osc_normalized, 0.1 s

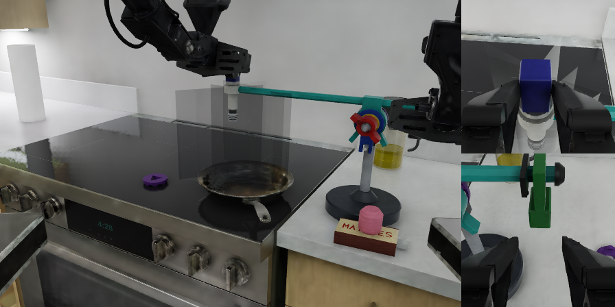R 354 -331 212, 86 -38 -34, -40 -91 -1, 36. L 584 5 278, 87 -42 -26, -44 -90 0, 24. Camera -290 7 397, 94 0 -33, 0 -100 0

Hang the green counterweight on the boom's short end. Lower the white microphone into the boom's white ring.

[0.000, 0.000, 0.000, 0.000, 0.000, 0.000, 0.07, -0.001, 0.000, 0.004, 0.000, 0.000, 0.000, 0.71]
